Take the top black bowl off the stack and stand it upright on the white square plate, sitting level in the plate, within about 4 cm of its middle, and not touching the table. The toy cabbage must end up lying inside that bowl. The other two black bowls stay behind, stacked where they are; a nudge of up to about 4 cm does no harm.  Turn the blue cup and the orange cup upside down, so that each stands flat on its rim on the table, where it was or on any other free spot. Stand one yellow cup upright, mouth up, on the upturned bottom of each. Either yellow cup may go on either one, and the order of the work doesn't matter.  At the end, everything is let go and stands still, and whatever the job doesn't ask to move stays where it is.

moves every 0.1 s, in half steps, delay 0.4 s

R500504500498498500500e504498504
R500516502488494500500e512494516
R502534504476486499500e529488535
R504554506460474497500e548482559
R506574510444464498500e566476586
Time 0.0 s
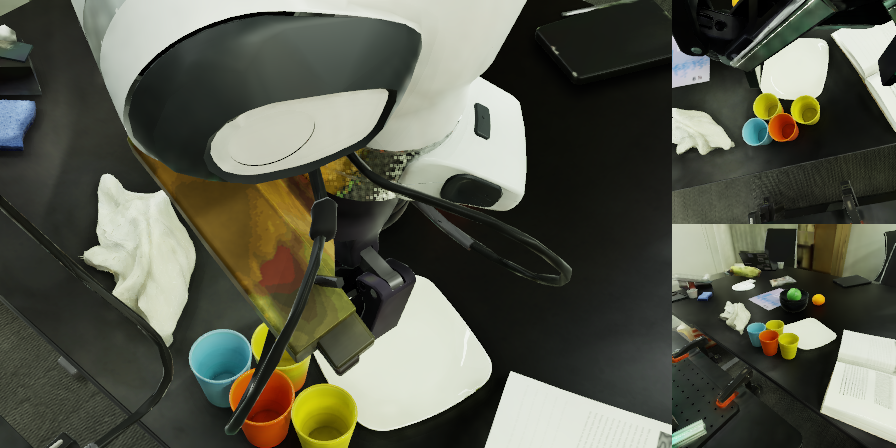C548 R493619338476596517440472575084e404541269

R512586516432454498500e585478612
R519594523422446496500e602482637
R523600533416438496500e613494659
R525606547412430497500e619510677
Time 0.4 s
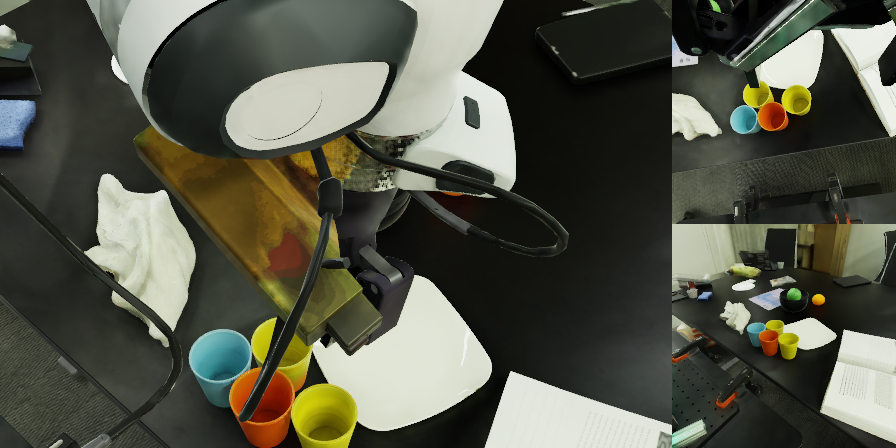C548 R492625339477597502433483572084e409539275

R524612565412422497500e619530689
R518620584416416496500e618550695
R511630604420412496500e612574697
R496640624428408496500e598594695
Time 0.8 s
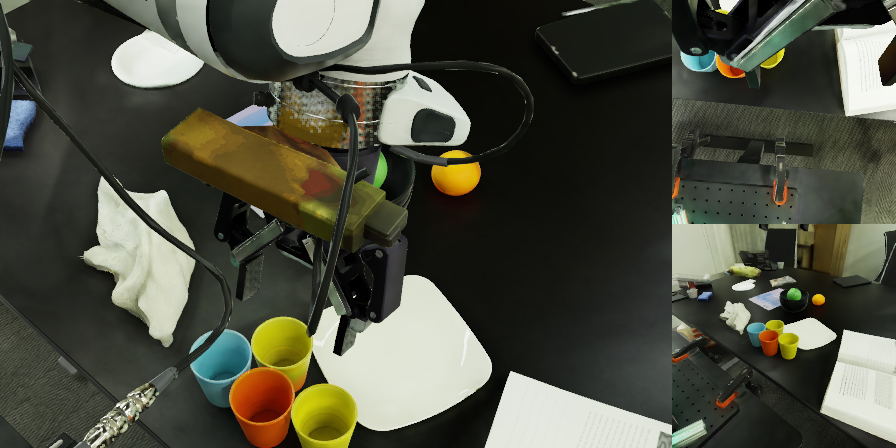C548 R492639341485592464415507552084e419538290

R474650641438406498500e585614690
R450660651448406499500e571628678
R426666654458410503500e557640662
R404668649466416505500e544648647
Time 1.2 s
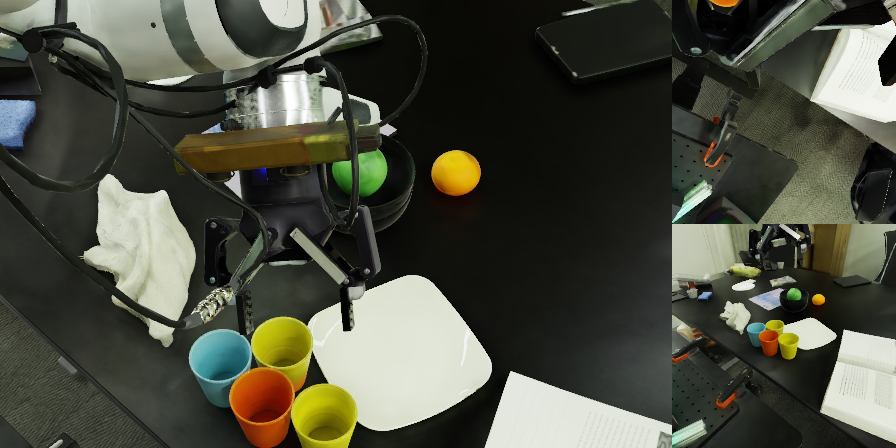C548 R493658352513569429402521502084e433543315

R386664639476424509500e532650629
R374656626484432510500e521646609
R371640610490442512500e513638590
R379620592494452510500e506624572
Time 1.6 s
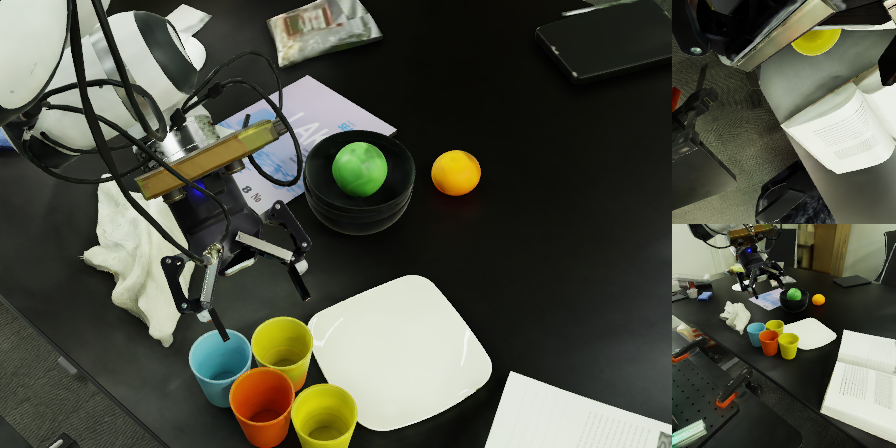C548 R483682373551551430416514448084e442559340

R394598573498464510500e504606556
R416574554500474508500e501586540
R445546538502486504500e503560526
R475522523502494500500e504536514
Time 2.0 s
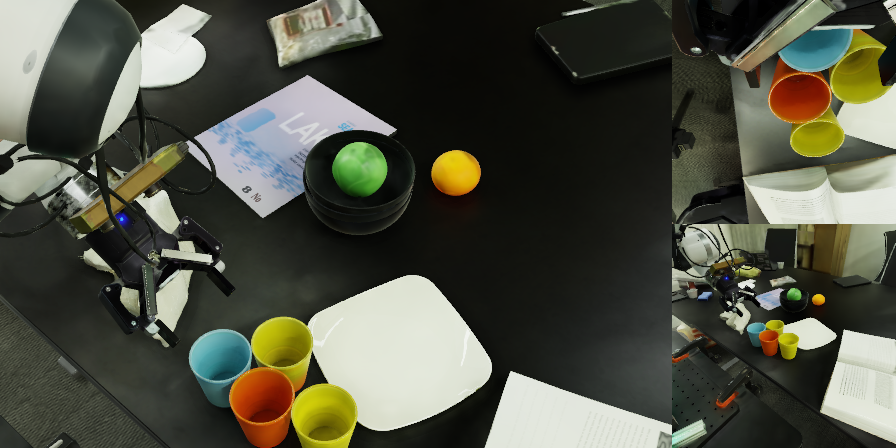C548 R463705391571550450441502419084e444578356

R494504514
R504496510
R506492508
R504492506
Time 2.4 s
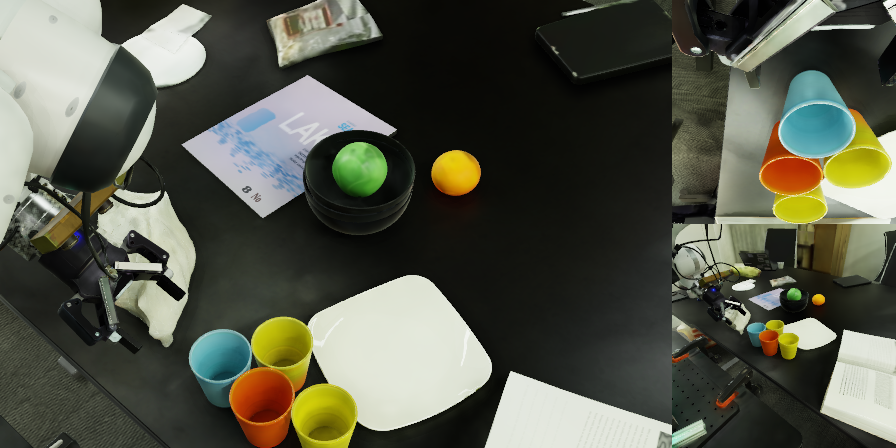C548 R449717398575554461455498411084e444590362

R504492506
R502496504
hold
hold
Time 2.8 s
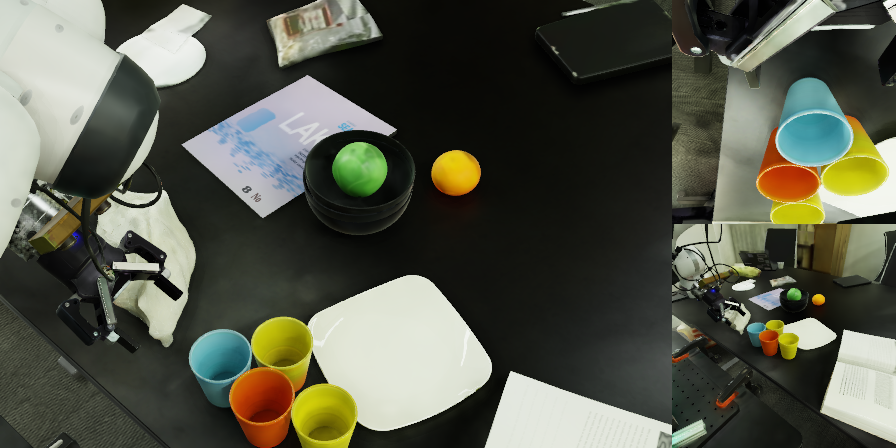C548 R449718400575554461455499411084e444591363

hold
hold
hold
hold
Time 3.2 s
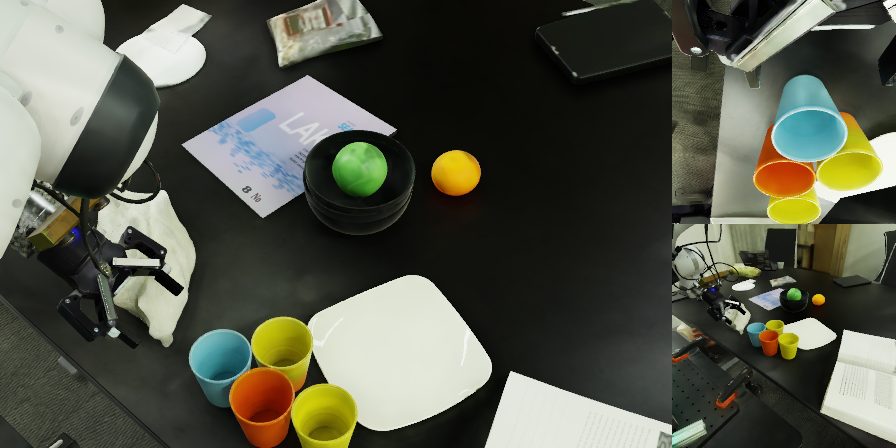C548 R449717400576553462455500411084e444592363

hold
hold
hold
R502504500
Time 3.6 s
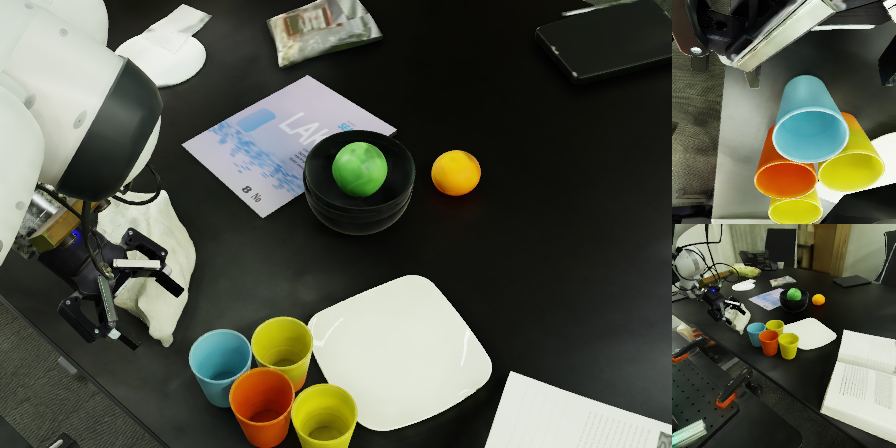C548 R449718400576553461454500411084e445592363

R502510500
R520522491
R536534483
R557546472
R569554464
R573560460
R573562458
R563554464
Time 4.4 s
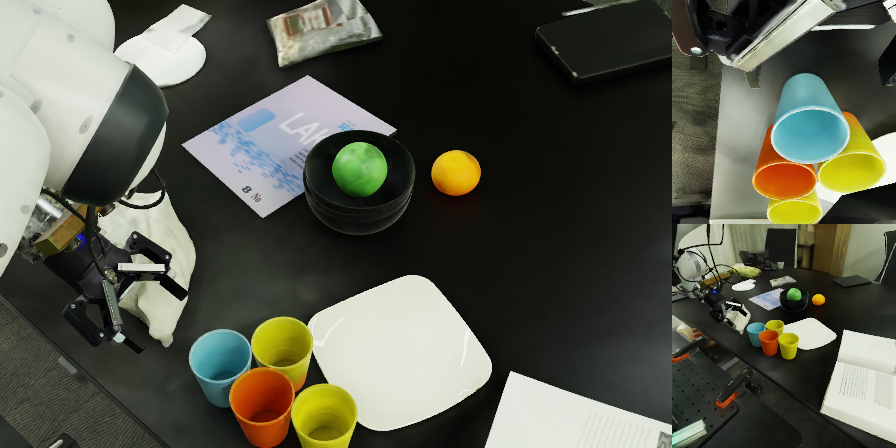C548 R451719399576552461455500411084e446593363

R553546468
R533532479
R518522487
R506514494
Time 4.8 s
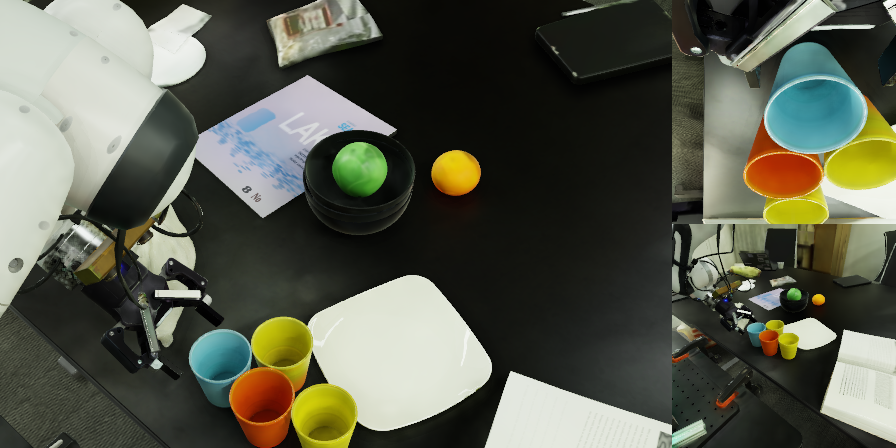C548 R462727394576551460454500411084e451597361

R502508496
R502508498
R502506498
R502506498
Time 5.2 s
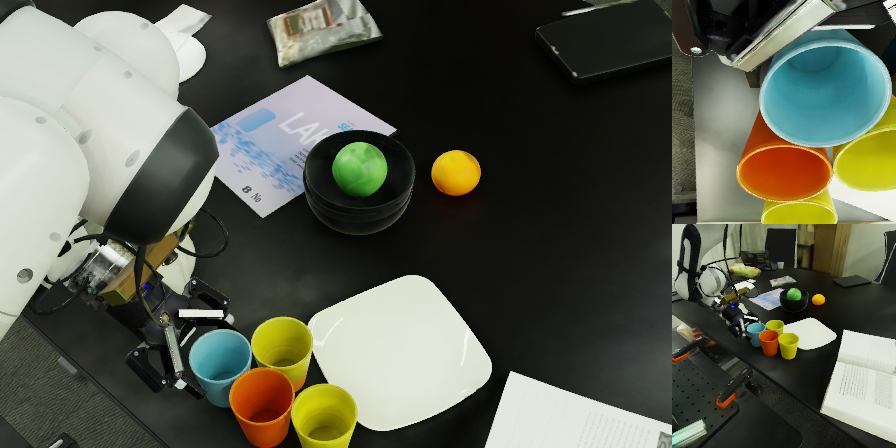C548 R468731391576551460453499411084e454599360

R502506498
R504504498502498502460
R504498498502498500460
R504492500502498500460
R502488502500498500460
R494474504500498500460
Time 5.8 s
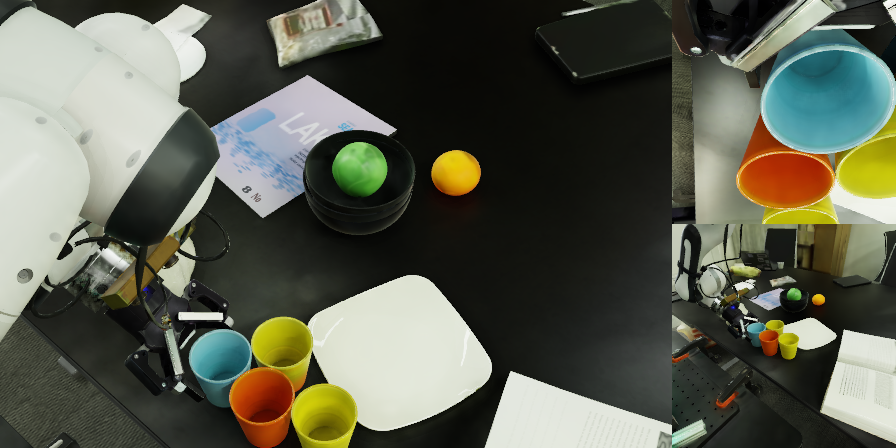C548 R468733390575553460454499411083e455599360

R488460504500498500460
R488428512504490510460
R487398518507486518490
R495378532511474536490
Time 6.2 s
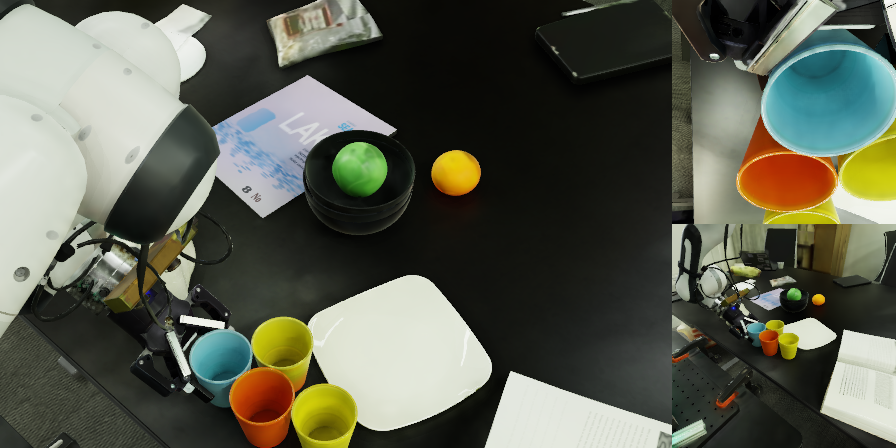C548 R468733390575554461454500411070e455597360

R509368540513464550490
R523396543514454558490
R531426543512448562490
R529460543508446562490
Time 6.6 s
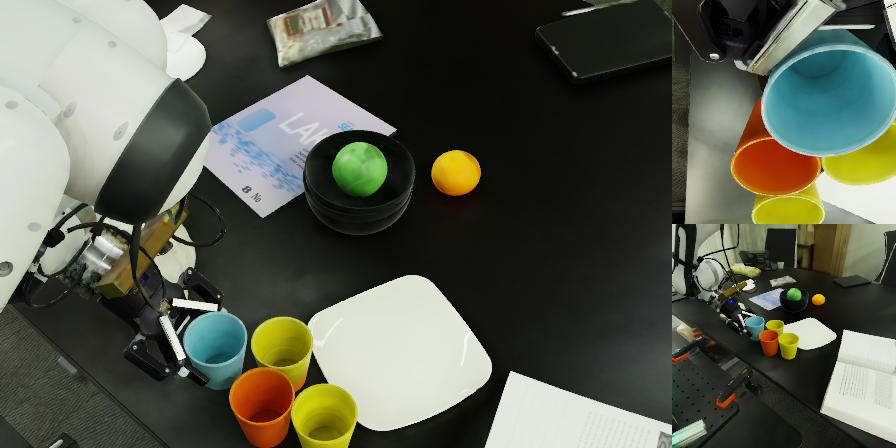C548 R466723395574560469460502408070e455586354

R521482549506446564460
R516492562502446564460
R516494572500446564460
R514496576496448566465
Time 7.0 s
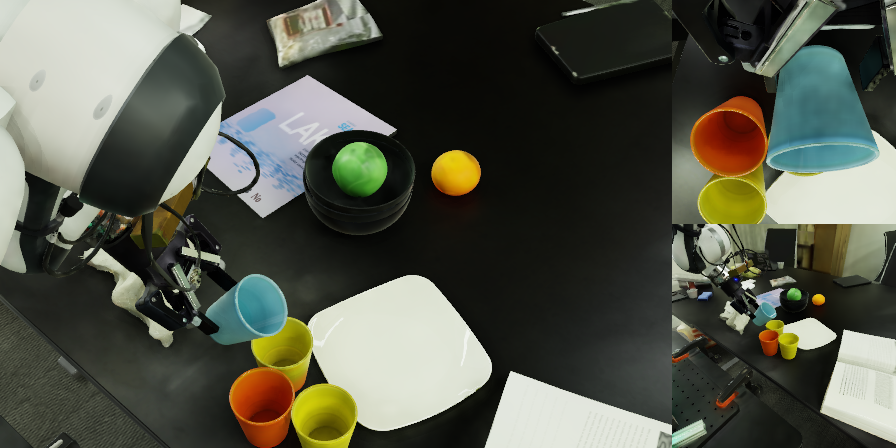C548 R468712402559580487478501402057e461570339

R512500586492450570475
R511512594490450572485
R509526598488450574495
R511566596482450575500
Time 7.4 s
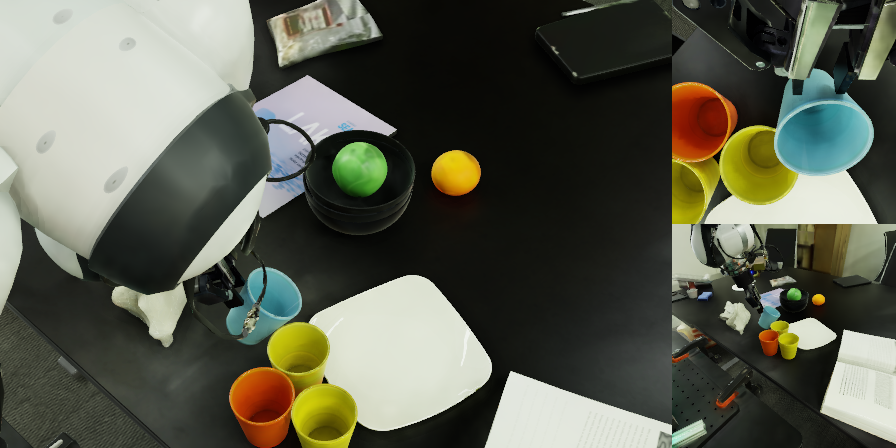C548 R471710407533594500505498400020e469568326

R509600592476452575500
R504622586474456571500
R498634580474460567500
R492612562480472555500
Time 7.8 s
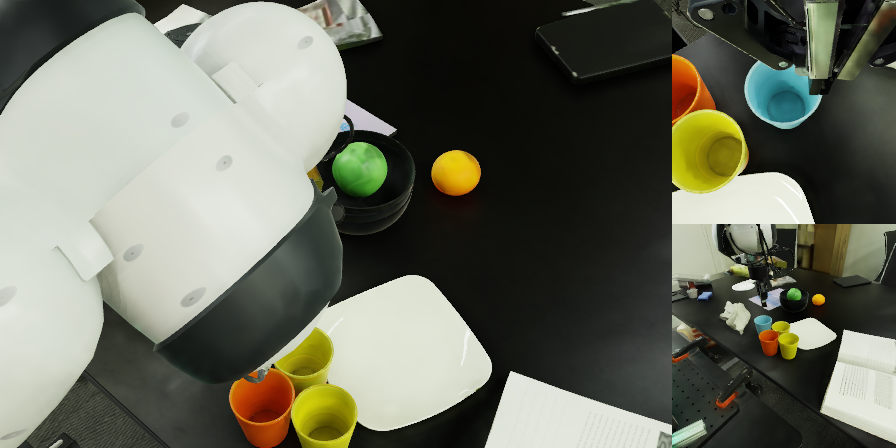C548 R474710416505600498531497405000e479578322

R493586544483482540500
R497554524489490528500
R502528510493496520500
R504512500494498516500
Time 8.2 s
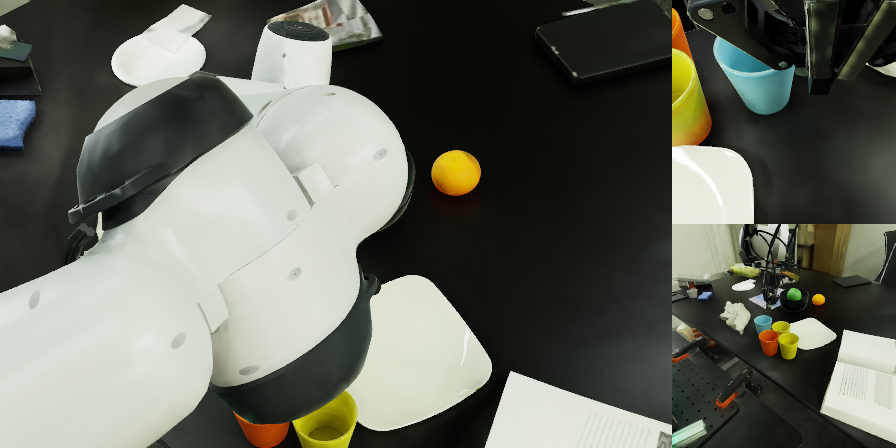C548 R476725427478596482554497416000e484603332

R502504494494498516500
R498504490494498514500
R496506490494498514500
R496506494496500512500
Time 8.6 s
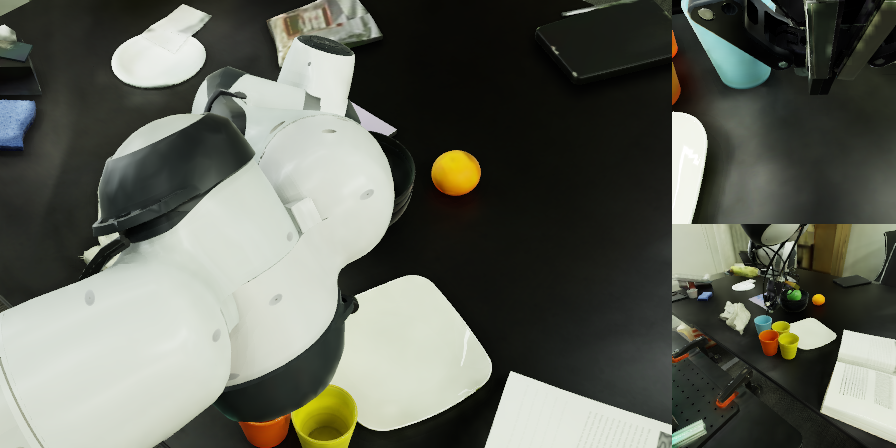C548 R475731431473594479557498418000e482614339

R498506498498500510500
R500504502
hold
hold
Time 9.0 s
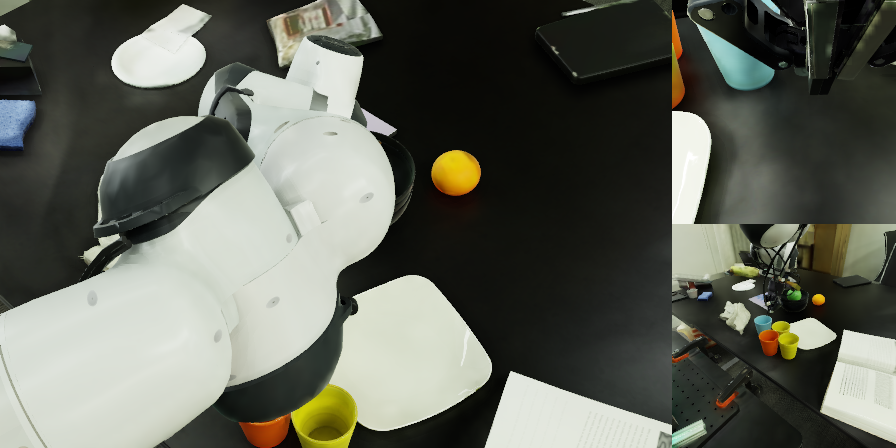C548 R475731430470593477558499418000e482615339

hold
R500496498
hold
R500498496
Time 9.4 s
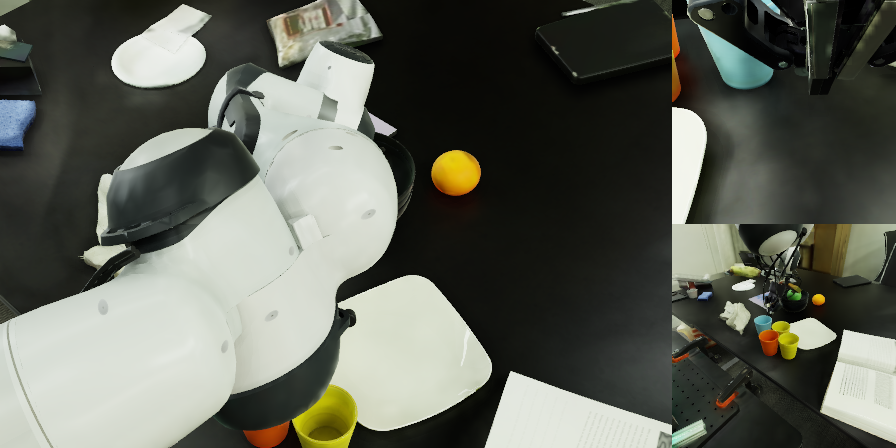C548 R475732430466591477558501418000e482618340

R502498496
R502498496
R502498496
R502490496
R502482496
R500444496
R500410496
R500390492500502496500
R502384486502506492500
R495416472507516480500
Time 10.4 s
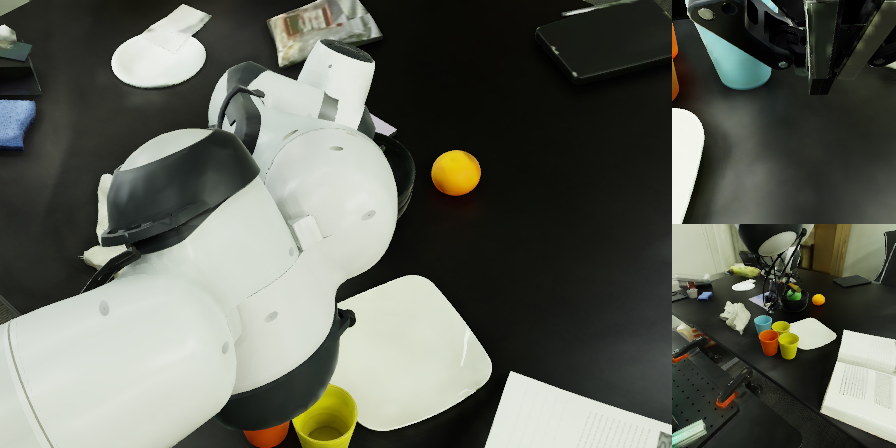C548 R475731431466591477558501418000e482617339

R487450460513526470500
R479482451523536453540
R472498443528542443540
R468500435528546435540
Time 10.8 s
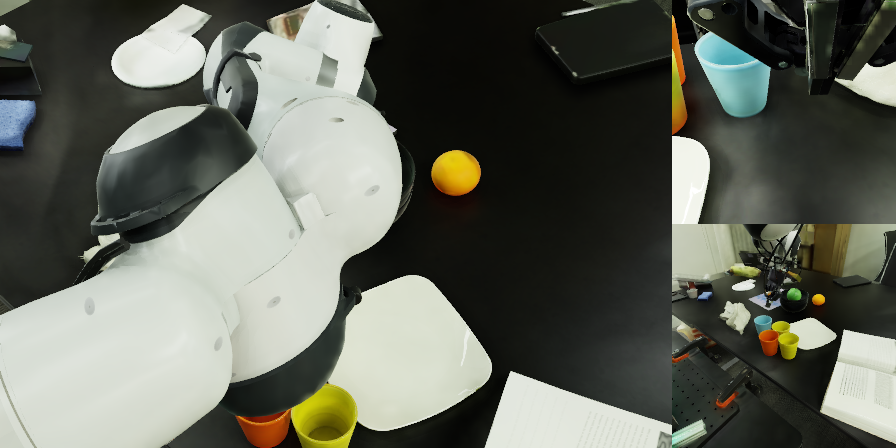C548 R475717433467592479558502418000e483610337

R466496429528548431540
R470488429524548427540
R474480435522548425540
R476472445518546423540
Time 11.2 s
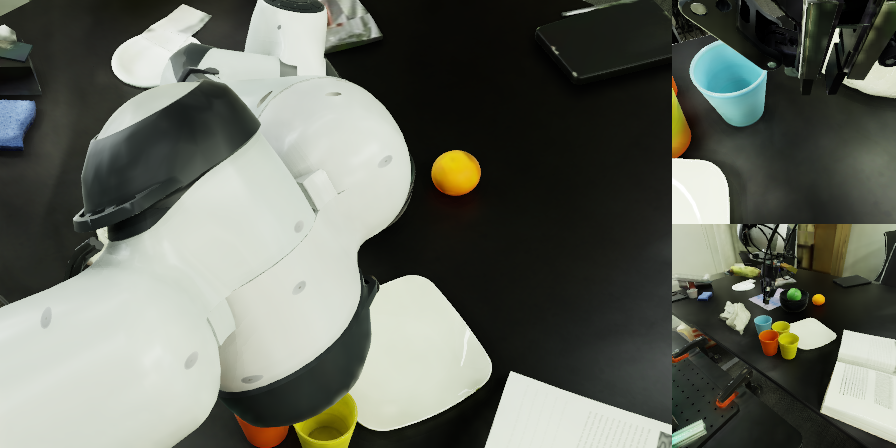C548 R473714430484598492543499410017e485598329

R477468457518546423535
R479464463514546422526
R481466465512546422516
R483484472510540428507
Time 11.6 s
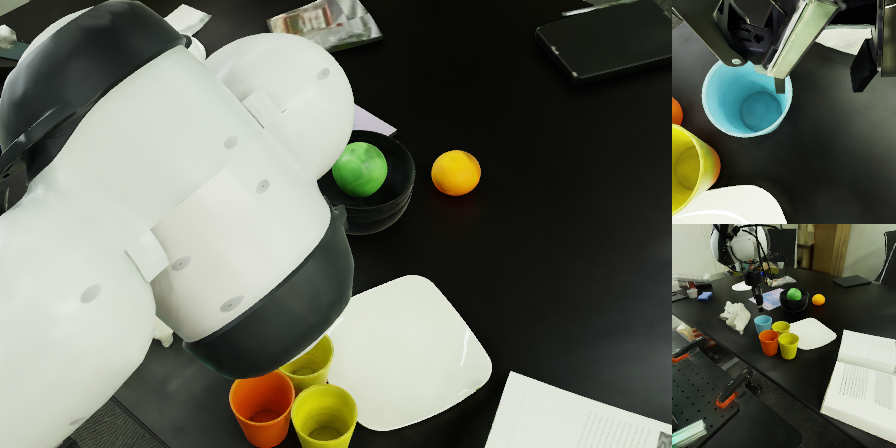C548 R467717420517599499520496402054e478583329

R485506478508536434500
R494524490509526454500
R496536502507518470500
R500536510508512486500
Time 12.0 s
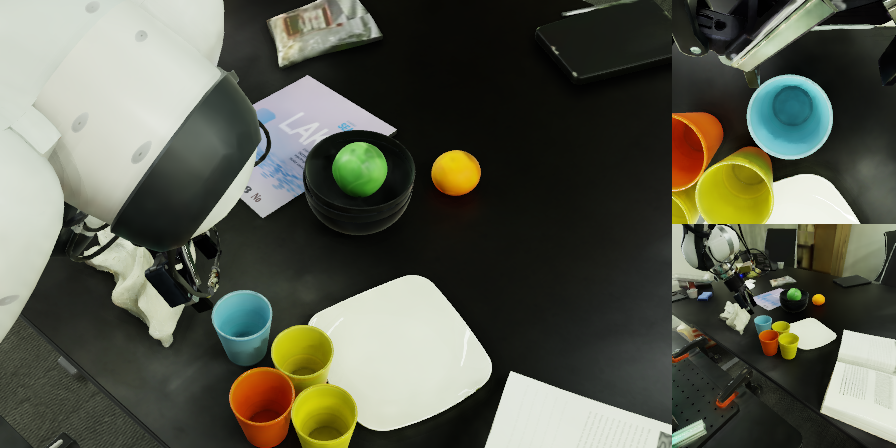C548 R462714411555583491493494400084e462575342

R504530514508508494500
R504520516508504498500
R501514518508502500500
R497510518508500500500
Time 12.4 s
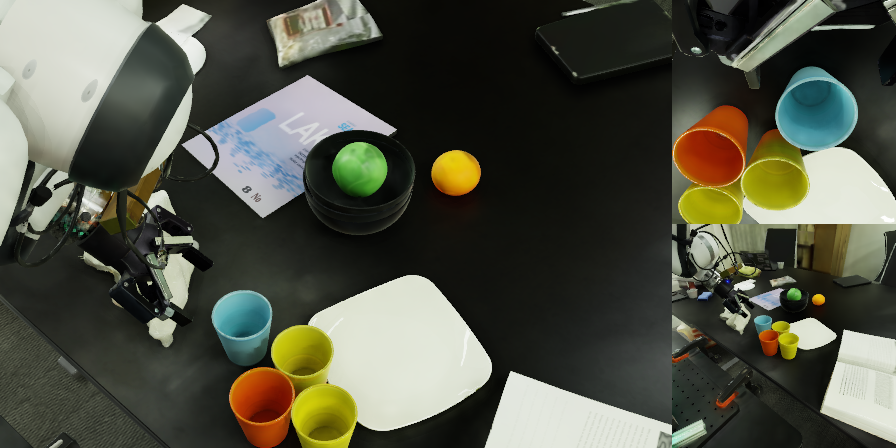C548 R460715408570570485483496402084e453577351

R494510516508500500500
R494510514506500500500
R492510510
R494506508
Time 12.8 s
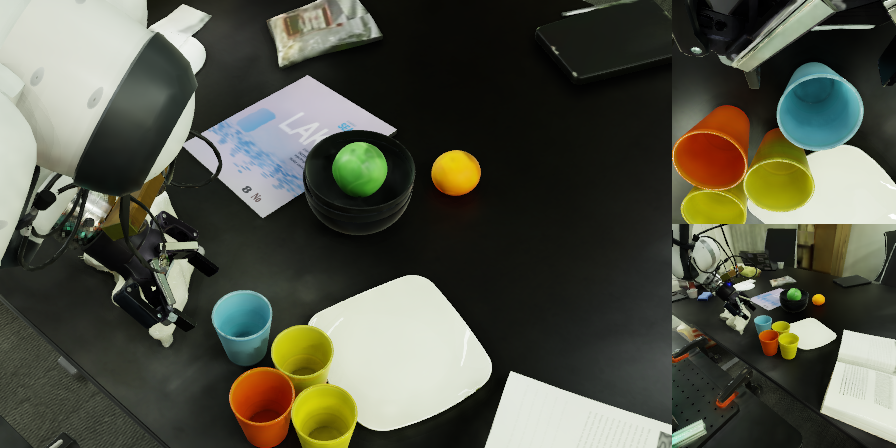C548 R462717408571569483480497402084e453580352

R496502504
hold
hold
hold
